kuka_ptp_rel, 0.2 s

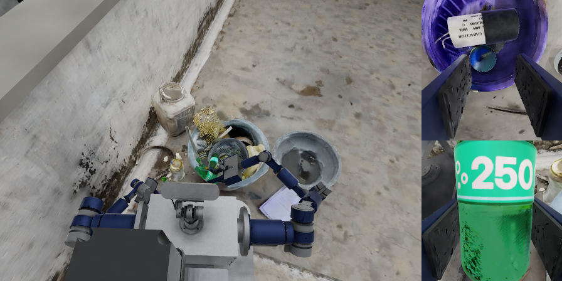R joints -55 58 41 -92 97 67 -47, 336 -59 361, -15 82 -56, 95 -3 -30, 49. L joints -80 -79 124 -99 -7 75 -101, 321 295 59, 10 -13 -99, 91 -39 14, 36. Camera -182 -49 1554, 53 0 -85, 3 -100 2

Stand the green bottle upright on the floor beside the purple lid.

R: GRIP(7.1)
L: PTP_REL {A1 0.28, A2 0.10, A3 0.07, A4 -0.39, A5 0.15, A6 0.02, A7 -0.11}
